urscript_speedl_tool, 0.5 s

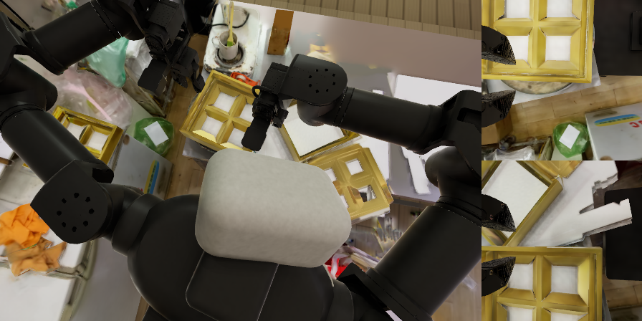R 84 665 270, 6 99 12, -91 0 41, 36. L -155 646 374, 0 100 0, -91 0 41, 35. Camera 911, 0 98 21, 100 0 0

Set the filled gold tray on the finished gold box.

speedl(in_tool([0.000, 0.000, 0.000, 0.00, 0.00, 0.00]), a=5) # right
rq_move(157) # right
speedl(in_tool([-0.009, -0.001, 0.074, 0.00, -0.01, 0.00]), a=5) # left
rq_move(155) # left
